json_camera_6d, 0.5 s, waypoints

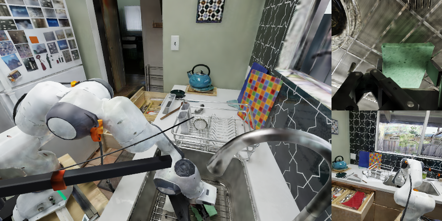R 163 464 718, 29 78 55, -36 -45 82, 68. Camera 796, 0 -87 -49
{"arm": {"position": [0.163, 0.464, 0.718], "rotation": [-0.888, 0.434, -0.153, -0.359, -0.446, 0.820], "gripper": 0.068}}

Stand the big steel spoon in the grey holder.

{"arm": {"position": [0.165, 0.459, 0.721], "rotation": [-0.887, 0.435, -0.156, -0.368, -0.460, 0.808], "gripper": 0.087}}
